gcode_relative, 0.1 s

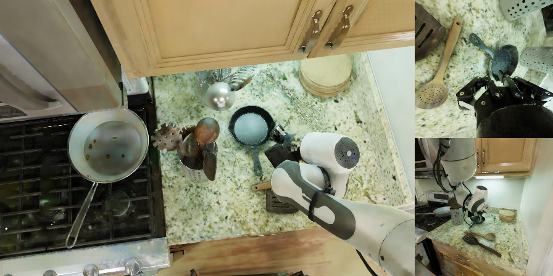R 566 -118 86, 36 26 -89, 72 52 45, 33. Camera 263 112 1104, 31 -1 -95, -5 -100 -1

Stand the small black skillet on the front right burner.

G91 G1 X3.4 Y3.2 Z-11.8 A0.0 B0.0 C0.0 S32.3
